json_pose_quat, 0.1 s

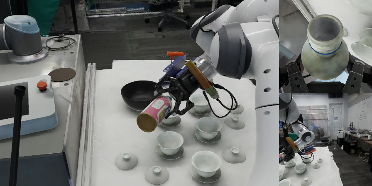R 565 203 128, -51 73 -44, -38 -66 -65, 66. Camera -253 203 732, 83 6 -55, 5 -100 -4
{"arm": {"position": [0.565, 0.203, 0.128], "rotation": [0.409, -0.848, 0.063, 0.333], "gripper": 0.066}}

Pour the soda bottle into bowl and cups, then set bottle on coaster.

{"arm": {"position": [0.564, 0.203, 0.131], "rotation": [0.407, -0.849, 0.063, 0.331], "gripper": 0.026}}
